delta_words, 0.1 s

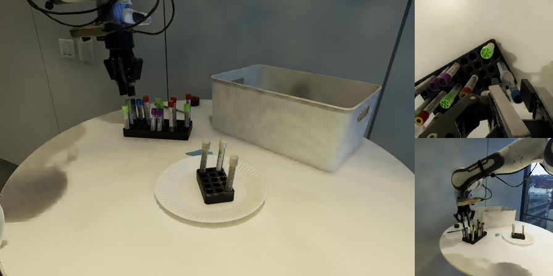R -219 231 765, 8 99 -11, -81 13 57, 30. Camera 346, 1 44 90, 100 -3 0

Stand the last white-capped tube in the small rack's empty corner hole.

R down 4 near 2 tipaway 0 close 1
